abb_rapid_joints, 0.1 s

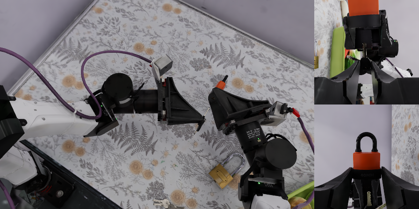R joints 24 106 51 55 -25 91, 408 -5 201, 65 76 -3, -3 -1 -100, 48. L joints -26 97 38 57 31 -87, 339 14 200, 55 -83 -2, -3 -4 100, 20. Camera 139 -6 762, 29 19 -94, 54 -84 0
T_ROB_R: MoveAbsJ [24.2,106.3,50.7,54.7,-24.9,91.1], vmax, fine, tool0;
T_ROB_R: g_MoveTo 47.8;
T_ROB_L: MoveAbsJ [-25.7,96.5,38.2,56.8,31.5,-86.8], vmax, fine, tool0;
T_ROB_L: g_MoveTo 20.5;

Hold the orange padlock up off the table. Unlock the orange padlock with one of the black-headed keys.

T_ROB_R: g_MoveTo 3.6;
T_ROB_L: MoveAbsJ [-24.9,97.0,39.8,55.0,31.7,-87.3], vmax, fine, tool0;
T_ROB_L: g_MoveTo 0.0;
